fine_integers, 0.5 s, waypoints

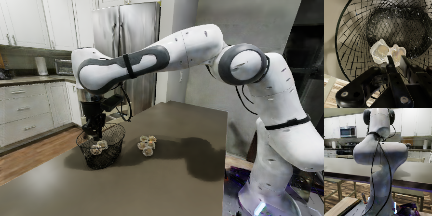R 670 230 83, -1 -4 -100, -37 93 -3, 18. Camera 223 559 408, 40 -85 -34, -89 -44 7
67022,23029,8316,5835,-30702,563,1843

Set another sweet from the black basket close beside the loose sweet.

67560,23763,4599,6095,-30835,13,1806
